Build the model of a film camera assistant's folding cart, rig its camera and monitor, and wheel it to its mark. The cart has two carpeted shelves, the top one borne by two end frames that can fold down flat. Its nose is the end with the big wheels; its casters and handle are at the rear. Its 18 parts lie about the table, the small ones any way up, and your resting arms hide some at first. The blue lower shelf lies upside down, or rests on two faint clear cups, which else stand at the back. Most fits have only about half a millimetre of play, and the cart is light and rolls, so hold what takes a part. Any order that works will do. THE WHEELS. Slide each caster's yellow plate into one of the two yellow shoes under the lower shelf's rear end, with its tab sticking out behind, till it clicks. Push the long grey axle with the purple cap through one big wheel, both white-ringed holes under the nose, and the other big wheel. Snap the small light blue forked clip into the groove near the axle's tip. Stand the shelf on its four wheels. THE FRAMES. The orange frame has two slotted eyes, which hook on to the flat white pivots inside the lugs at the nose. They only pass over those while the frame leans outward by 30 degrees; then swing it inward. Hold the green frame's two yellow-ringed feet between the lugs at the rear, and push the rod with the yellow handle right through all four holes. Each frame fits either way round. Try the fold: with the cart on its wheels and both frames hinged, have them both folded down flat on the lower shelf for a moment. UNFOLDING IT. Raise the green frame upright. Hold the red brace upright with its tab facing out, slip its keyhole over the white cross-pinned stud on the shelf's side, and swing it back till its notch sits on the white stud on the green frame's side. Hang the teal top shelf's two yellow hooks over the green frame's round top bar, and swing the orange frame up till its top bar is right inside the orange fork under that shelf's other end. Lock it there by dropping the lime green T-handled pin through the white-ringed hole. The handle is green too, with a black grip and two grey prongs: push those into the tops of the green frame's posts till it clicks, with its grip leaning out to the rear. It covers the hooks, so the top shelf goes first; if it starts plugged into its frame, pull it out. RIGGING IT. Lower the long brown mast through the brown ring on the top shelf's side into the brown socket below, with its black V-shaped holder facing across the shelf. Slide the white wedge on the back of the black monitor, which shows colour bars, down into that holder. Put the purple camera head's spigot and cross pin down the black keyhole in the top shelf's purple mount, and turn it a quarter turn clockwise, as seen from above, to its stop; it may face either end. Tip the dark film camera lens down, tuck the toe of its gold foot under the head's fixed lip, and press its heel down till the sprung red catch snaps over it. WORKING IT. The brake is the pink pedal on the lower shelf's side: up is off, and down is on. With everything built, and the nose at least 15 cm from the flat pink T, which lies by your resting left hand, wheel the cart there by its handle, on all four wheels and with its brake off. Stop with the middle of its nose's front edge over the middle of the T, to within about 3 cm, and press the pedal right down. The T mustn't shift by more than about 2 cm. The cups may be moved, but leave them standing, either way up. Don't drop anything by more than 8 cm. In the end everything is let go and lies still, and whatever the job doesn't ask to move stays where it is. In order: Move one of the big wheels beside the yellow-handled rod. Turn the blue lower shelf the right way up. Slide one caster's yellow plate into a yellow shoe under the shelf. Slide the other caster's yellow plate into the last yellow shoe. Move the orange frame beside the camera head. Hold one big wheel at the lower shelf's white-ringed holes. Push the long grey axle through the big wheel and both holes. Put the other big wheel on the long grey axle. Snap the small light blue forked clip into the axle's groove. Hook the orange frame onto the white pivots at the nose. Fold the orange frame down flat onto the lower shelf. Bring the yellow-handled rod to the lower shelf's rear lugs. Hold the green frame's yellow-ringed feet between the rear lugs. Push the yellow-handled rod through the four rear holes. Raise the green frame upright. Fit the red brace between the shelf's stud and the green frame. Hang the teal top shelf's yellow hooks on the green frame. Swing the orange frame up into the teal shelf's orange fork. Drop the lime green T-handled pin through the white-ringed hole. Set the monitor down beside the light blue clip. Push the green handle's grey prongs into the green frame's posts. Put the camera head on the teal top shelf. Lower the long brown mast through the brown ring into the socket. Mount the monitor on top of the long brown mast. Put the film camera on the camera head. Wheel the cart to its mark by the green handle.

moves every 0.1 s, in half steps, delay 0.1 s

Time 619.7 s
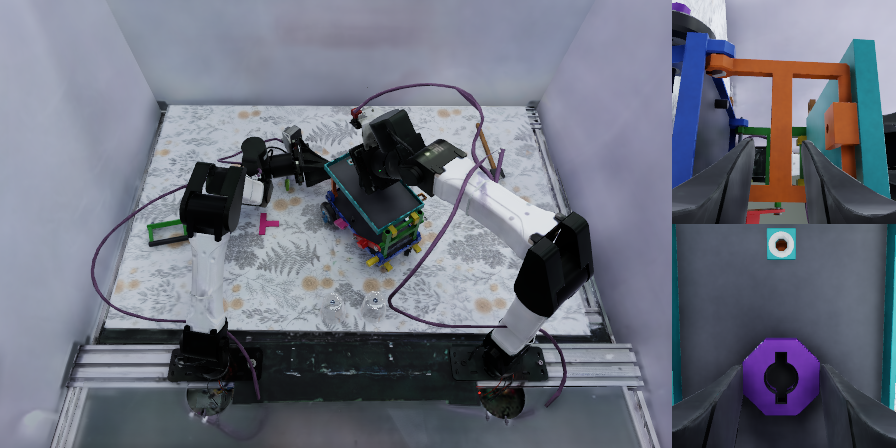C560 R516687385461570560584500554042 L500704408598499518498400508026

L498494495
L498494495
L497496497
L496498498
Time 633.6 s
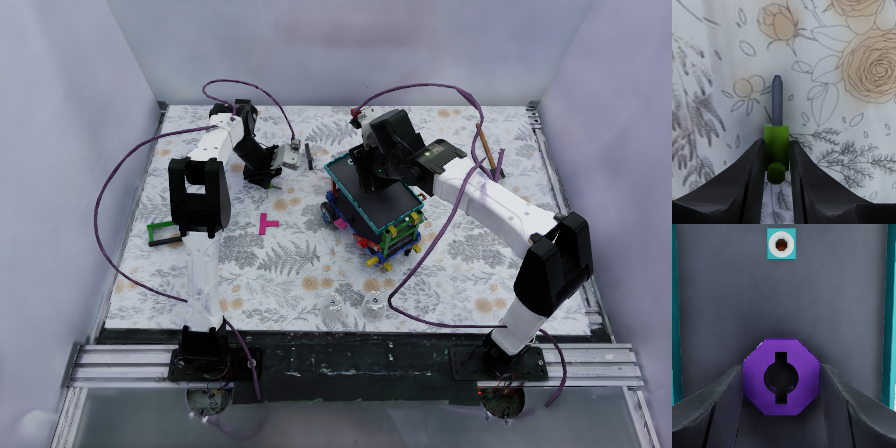C560 R516687385461570560584500554042 L458729409544590498492502400012

L509504495494500493490
L504502495
L502500496
L502500496
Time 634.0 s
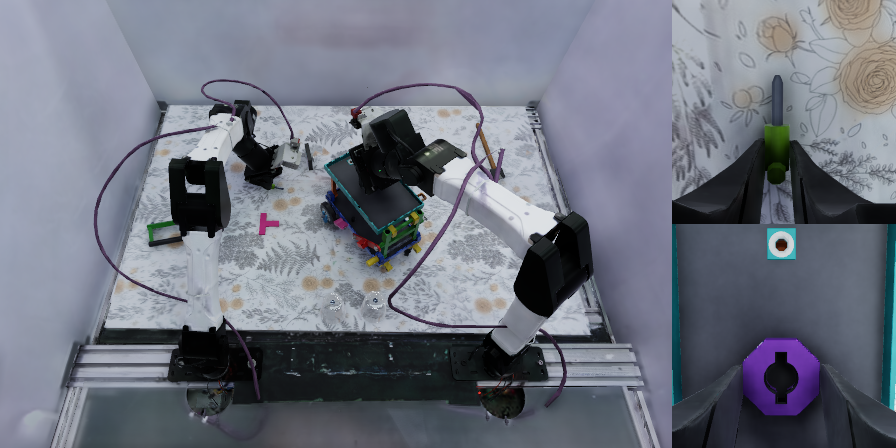C560 R516687385461570560584500554042 L459730409548588497492500400012

hold
hold
hold
hold
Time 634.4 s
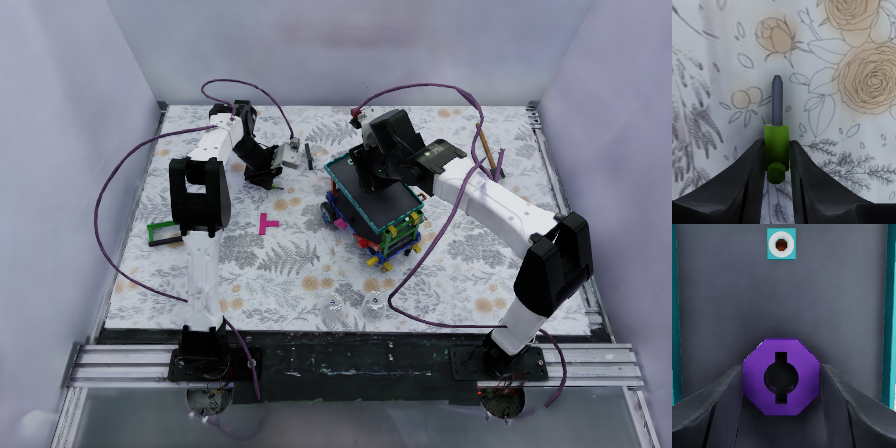C560 R516687385461570560584500554042 L459730408548588496492500400012

hold
hold
L500500500502500501516
L500500500502500501516
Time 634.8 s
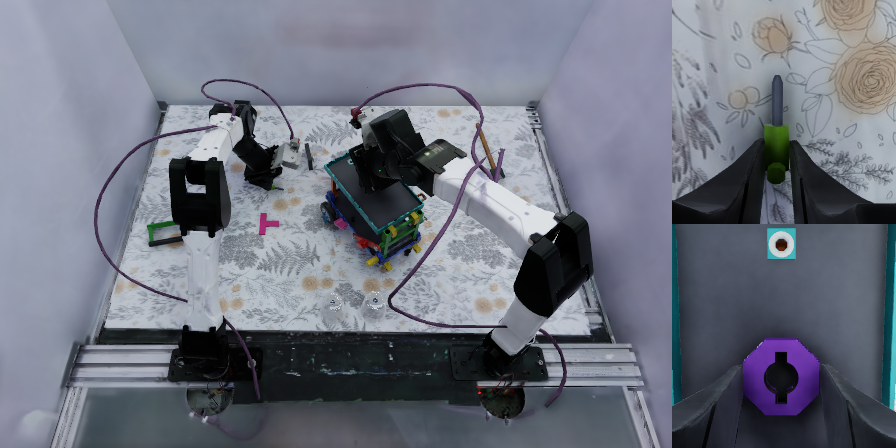C560 R516687385461570560584500554042 L459730408548588496492499400012

L499500502502500501515
hold
hold
hold
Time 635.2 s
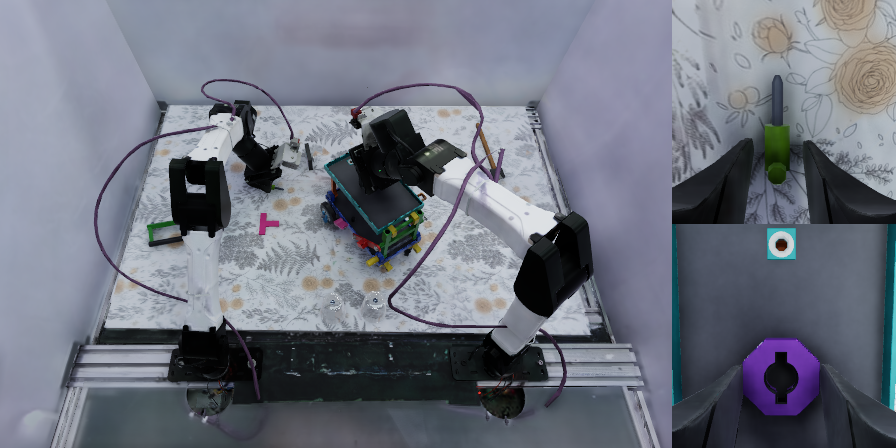C560 R516687385461570560584500554042 L459730408548588495492499400027

hold
L495492502
L492482503
L489468504
L485454504
